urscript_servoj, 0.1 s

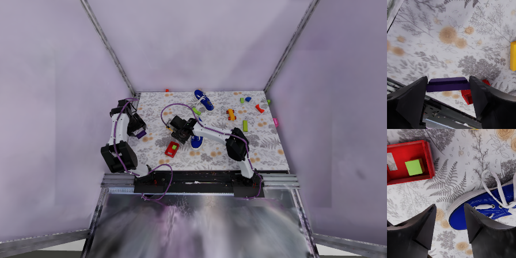R joints 60 119 101 -48 4 -2, 246 97 99, 27 34 -90, 86 -50 7, 44. L joints 16 86 75 -65 -4 -26, 272 383 150, 23 13 -96, 67 -74 5, 63. Camera -174 6 953, 50 3 -87, 1 -100 -2
servoj([1.0408, 2.0755, 1.7715, -0.8304, 0.0647, -0.0324]) # right
rq_move(121) # right
servoj([0.2875, 1.4948, 1.3096, -1.1310, -0.0687, -0.4497]) # left
rq_move(63) # left

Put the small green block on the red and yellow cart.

servoj([1.1274, 2.3607, 2.2035, -1.0736, -0.0020, -0.0529]) # right
rq_move(132) # right
rq_move(187) # left
